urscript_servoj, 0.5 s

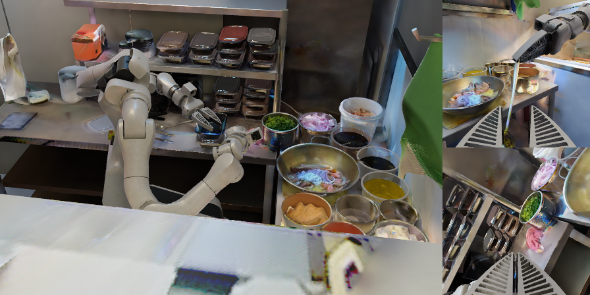R joints -74 -48 10 -130 143 -58 -36, 396 -4 262, 32 88 -35, 33 -45 -83, 3. L joints 137 23 -42 -149 -35 9 -52, 295 139 215, 59 -77 -24, -80 -61 -2, 39. Camera 105 -1482 1219, 11 82 -56, 99 -13 0
servoj([-1.2963, -0.8396, 0.1756, -2.2739, 2.4997, -1.0092, -0.6225]) # right
rq_move(249) # right
servoj([2.3839, 0.4098, -0.7247, -2.6077, -0.6069, 0.1551, -0.9089]) # left
rq_move(173) # left

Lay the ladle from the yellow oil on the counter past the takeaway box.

servoj([-1.2877, -0.8978, 0.1618, -2.2847, 2.5369, -1.0178, -0.5890]) # right
rq_move(255) # right
servoj([2.3642, 0.4238, -0.6993, -2.6029, -0.5826, 0.1235, -0.9173]) # left
rq_move(171) # left
